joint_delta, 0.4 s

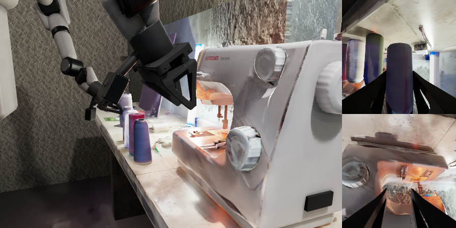R joints -86 74 -112 -94 -88 -11 2, 380 -359 191, 53 11 -84, -20 98 1, 39. L joints -51 63 -106 -110 -125 20 -26, 338 127 91, 71 -39 -58, 48 88 0, 43. Camera 225 -769 256, 30 93 -20, 95 -31 0

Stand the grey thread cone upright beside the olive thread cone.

R500500500500500500500501 L505445471567517531498457
